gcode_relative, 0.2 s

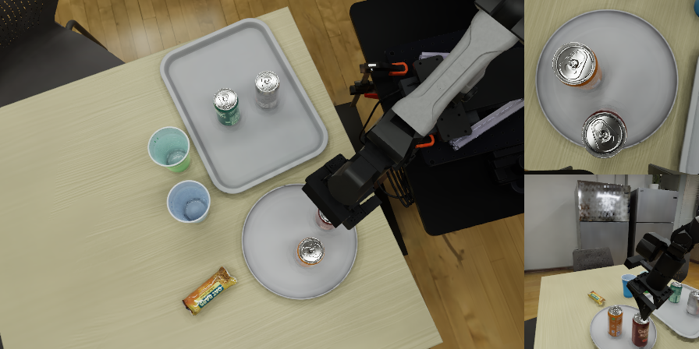R 285 162 150, 38 18 -91, 42 -91 -1, 74. Camera 490 322 1104, -6 -25 -97, -97 25 -1

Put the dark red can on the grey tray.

G91 G1 X5.7 Y4.5 Z-6.4 A0.5 B-0.7 C0.1 S74.0
